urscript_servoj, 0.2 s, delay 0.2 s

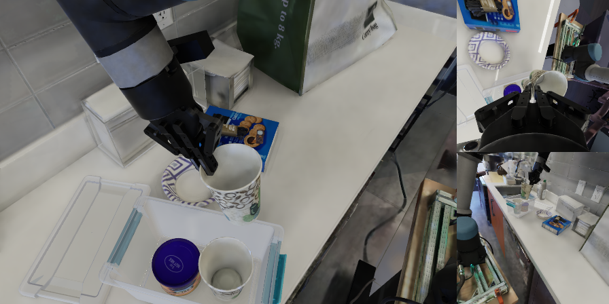R joints -159 -70 65 -60 -91 89, 445 306 256, -40 -16 -90, -84 -34 43, 7. Camera 223 471 607, 46 -44 -77, -69 -72 0
servoj([-2.7803, -1.2149, 1.1373, -1.0533, -1.5881, 1.5501])
rq_move(234)

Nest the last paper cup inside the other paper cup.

servoj([-2.7605, -1.2203, 1.1508, -1.0606, -1.5345, 1.6587])
